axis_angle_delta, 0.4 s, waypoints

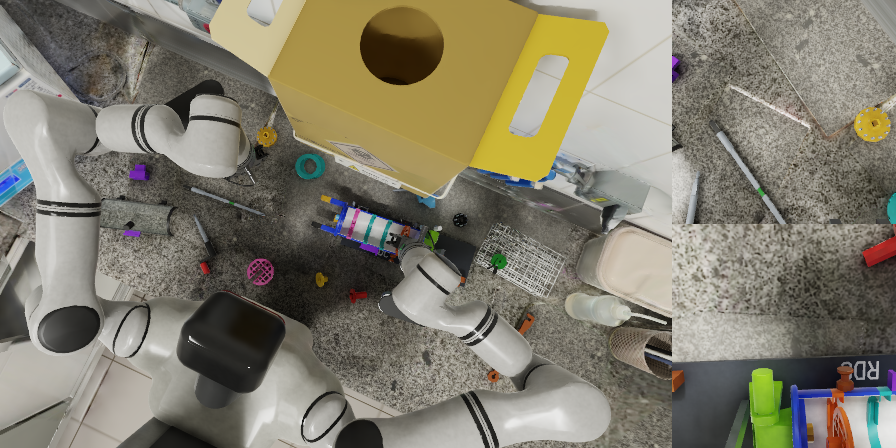R 329 -201 106, 25 2 -97, -8 100 -1, 4. L 326 158 191, 9 16 -98, 84 -54 -1, 27. Camera 216 -84 933, 10 4 -99, 41 -91 0

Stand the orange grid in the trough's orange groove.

right position: -0.1 0.1 -1.3; rotation: 0.16 0.80 0.58 0.1; gripper: 0.0
left position: 0.0 0.0 0.0; gripper: 2.8
